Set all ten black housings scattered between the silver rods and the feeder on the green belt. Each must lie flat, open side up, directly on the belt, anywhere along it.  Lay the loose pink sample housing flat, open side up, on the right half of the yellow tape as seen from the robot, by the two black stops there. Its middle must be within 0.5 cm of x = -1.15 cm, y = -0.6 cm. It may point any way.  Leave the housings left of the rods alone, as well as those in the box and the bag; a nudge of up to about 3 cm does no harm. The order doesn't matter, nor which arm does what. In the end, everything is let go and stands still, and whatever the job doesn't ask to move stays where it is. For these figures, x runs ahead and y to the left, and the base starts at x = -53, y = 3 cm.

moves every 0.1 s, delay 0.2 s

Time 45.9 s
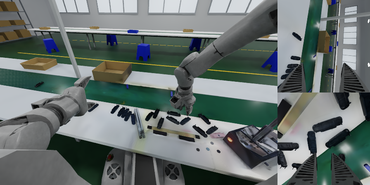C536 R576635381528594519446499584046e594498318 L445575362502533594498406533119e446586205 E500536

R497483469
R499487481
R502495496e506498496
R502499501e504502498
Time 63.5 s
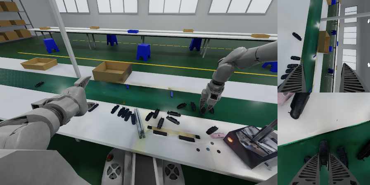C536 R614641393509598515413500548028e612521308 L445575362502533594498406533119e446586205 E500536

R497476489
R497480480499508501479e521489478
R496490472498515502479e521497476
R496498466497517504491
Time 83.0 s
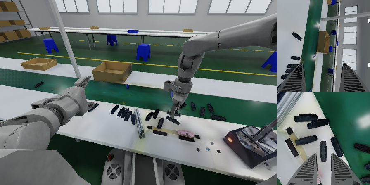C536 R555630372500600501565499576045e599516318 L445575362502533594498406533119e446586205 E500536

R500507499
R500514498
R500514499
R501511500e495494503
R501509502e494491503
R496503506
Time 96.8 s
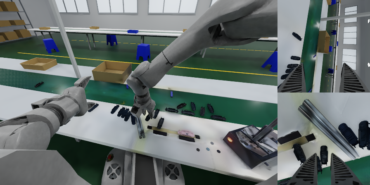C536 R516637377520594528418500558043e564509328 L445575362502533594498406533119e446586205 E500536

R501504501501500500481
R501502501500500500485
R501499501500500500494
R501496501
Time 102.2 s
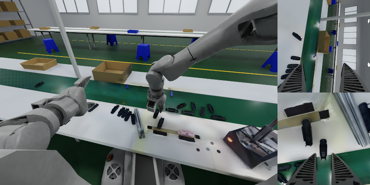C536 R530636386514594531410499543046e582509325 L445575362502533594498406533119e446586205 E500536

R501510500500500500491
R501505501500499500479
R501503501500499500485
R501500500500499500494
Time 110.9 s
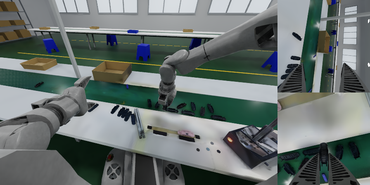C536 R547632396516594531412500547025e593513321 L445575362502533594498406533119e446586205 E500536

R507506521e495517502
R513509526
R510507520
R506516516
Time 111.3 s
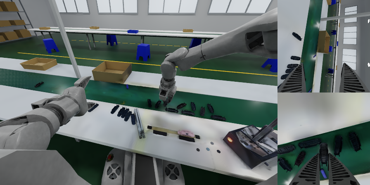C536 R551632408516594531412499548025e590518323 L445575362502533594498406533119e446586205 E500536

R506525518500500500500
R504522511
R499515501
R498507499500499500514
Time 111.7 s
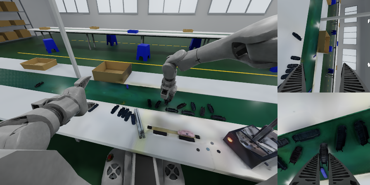C536 R555638415516594531413499549025e585525324 L445575362502533594498406533119e446586205 E500536

R499503500500500500514
R500488501500500500510
R500473501
R498458491500500500521
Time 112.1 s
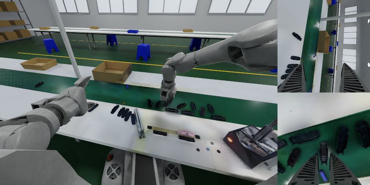C536 R555640415516594530413500549037e585526324 L445575362502533594498406533119e446586205 E500536

R496452481500500500521
R497468489501500500511e516483494
R500486500e507498497
R504501499
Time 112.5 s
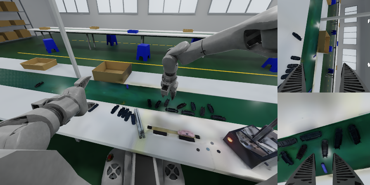C536 R553626411516594530413500548057e589517323 L445575362502533594498406533119e446586205 E500536

R502502499
hold
hold
hold
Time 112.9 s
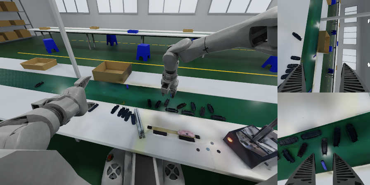C536 R553624411516594531413499549058e591516322 L445575362502533594498406533119e446586205 E500536

hold
hold
hold
hold
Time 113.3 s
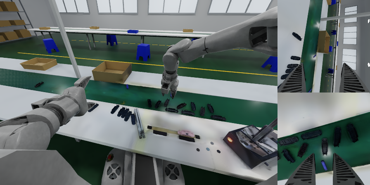C536 R553624411516594531413499549058e591517322 L445575362502533594498406533119e446586205 E500536

hold
hold
hold
hold
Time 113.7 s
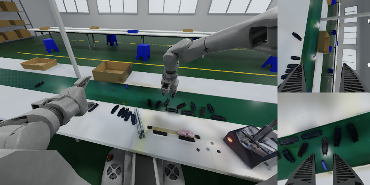C536 R553624411516594531413499549058e591517322 L445575362502533594498406533119e446586205 E500536

hold
hold
hold
hold
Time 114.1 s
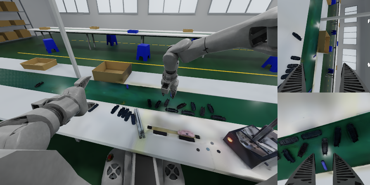C536 R553624411516594530413499549058e591517322 L445575362502533594498406533119e446586205 E500536

done
